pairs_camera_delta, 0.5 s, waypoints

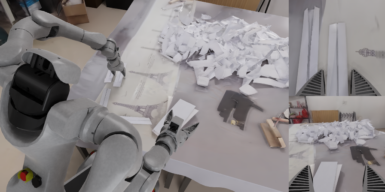R 180 101 887, 47 -36 80, 86 41 -32, 118. L -173 -153 1370, 5 33 94, 99 10 -9, 61. Camera 985, 0 -63 -77

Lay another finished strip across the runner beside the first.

R: grip=-1 | L: position x=-4 y=+2 z=-1 rotation rx=+0.0 ry=+0.3 rz=+0.6 grip=+1
